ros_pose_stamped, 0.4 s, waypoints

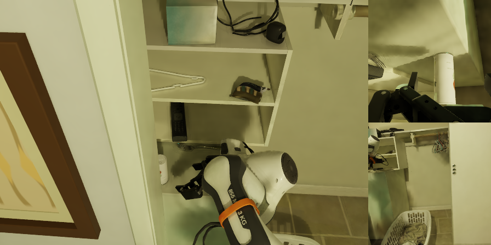R 537 -272 878, 75 21 -63, -26 97 1, 88. Camera 116 116 1643, 54 -49 -69, -69 -73 -1
pose: {position: {x: 0.5375, y: -0.2722, z: 0.8776}, orientation: {x: -0.117, y: 0.896, z: 0.060, w: 0.424}}
gripper: {position: 0.0878}

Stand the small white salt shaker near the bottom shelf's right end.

pose: {position: {x: 0.5583, y: -0.2716, z: 0.8858}, orientation: {x: -0.148, y: 0.876, z: 0.077, w: 0.452}}
